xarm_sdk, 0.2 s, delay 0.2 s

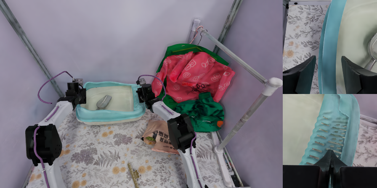R 612 -68 120, 83 33 -45, 37 -93 0, 0. L 578 347 152, 77 22 -60, 11 -97 -21, 47. Camera -54 -48 873, 67 -3 -74, -5 -100 -1
right.set_servo_cartesian([611.7, -68.4, 120.0, -180.0, -63.4, 21.5])
right.set_gripper_position(0)
left.set_servo_cartesian([578.3, 346.7, 152.1, -160.4, -50.7, -8.7])
left.set_gripper_position(460)

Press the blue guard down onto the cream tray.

right.set_servo_cartesian([586.4, -79.5, 177.2, -179.9, -62.2, 21.7])
right.set_gripper_position(446)
left.set_servo_cartesian([554.5, 335.7, 243.9, -159.0, -51.7, -9.6])
left.set_gripper_position(468)
